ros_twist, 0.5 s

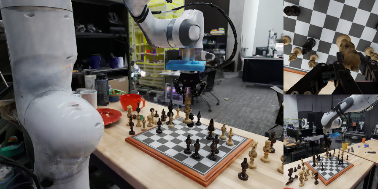R 529 52 169, 0 0 -100, -28 96 0, 27. Camera -108 -384 396, 64 73 -25, 75 -66 -1

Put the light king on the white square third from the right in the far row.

twist: {linear: {x: 0.151, y: -0.083, z: 0.038}, angular: {x: 0.00, y: 0.00, z: 0.01}}
gripper: {position: 0.000}
